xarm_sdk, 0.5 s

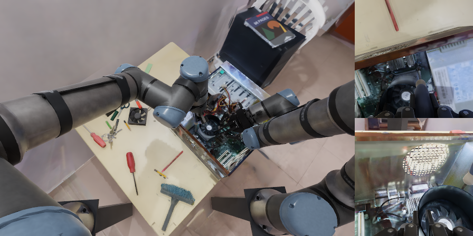R 318 -212 121, -18 75 -63, 91 37 17, 13. L 366 -114 198, -2 -14 -99, 92 38 -7, 22. Camera 73 3 886, 39 -5 -92, -6 -100 3
right.set_servo_cartesian([318.1, -212.1, 120.6, 164.9, -49.2, 123.4])
right.set_gripper_position(128)
left.set_servo_cartesian([366.2, -114.4, 198.1, -175.7, 7.1, 113.2])
left.set_gripper_position(216)

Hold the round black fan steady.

right.set_servo_cartesian([318.5, -212.1, 120.7, 164.9, -49.2, 123.4])
right.set_gripper_position(0)
left.set_servo_cartesian([364.2, -114.0, 192.6, -175.8, 7.1, 113.2])
left.set_gripper_position(0)
